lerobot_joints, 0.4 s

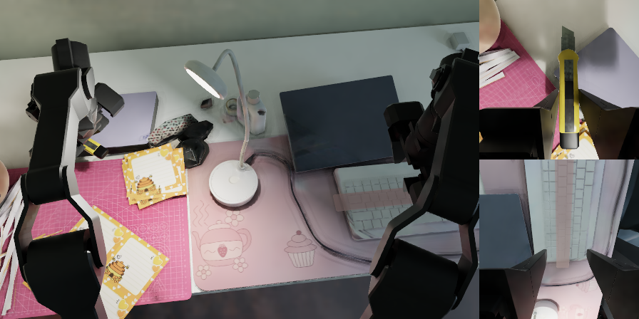R joints -31 118 108 -80 0 59, 339 -344 121, 0 -1 -100, -100 1 0, 52. L joints 7 131 114 -56 -16 -42, 504 239 73, 25 31 -92, 78 -63 0, 21. Camera 46 -23 773, 48 -5 -88, -11 -99 0
{"right_j1.pos": -31.5, "right_j2.pos": 118.2, "right_j3.pos": 108.3, "right_j4.pos": -79.7, "right_j5.pos": 0.1, "right_j6.pos": 58.7, "right_grip.pos": 60, "left_j1.pos": 6.5, "left_j2.pos": 131.2, "left_j3.pos": 114.3, "left_j4.pos": -56.3, "left_j5.pos": -16.1, "left_j6.pos": -42.5, "left_grip.pos": 24}

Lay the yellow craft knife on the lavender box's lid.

{"right_j1.pos": -31.5, "right_j2.pos": 118.2, "right_j3.pos": 108.3, "right_j4.pos": -79.7, "right_j5.pos": 0.1, "right_j6.pos": 58.7, "right_grip.pos": 61, "left_j1.pos": 3.3, "left_j2.pos": 137.1, "left_j3.pos": 123.4, "left_j4.pos": -54.7, "left_j5.pos": -9.8, "left_j6.pos": -22.3, "left_grip.pos": 10}
